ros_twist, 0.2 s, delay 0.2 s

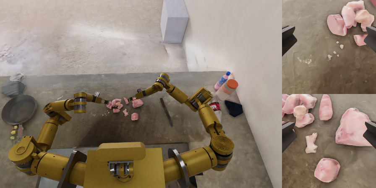R 511 -34 122, 25 42 -87, 41 -86 -29, 90. L 479 215 166, 39 -10 -91, -29 -96 -2, 90. Camera -106 -49 1265, 50 -3 -86, -4 -100 2

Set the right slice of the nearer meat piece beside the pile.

finished: true
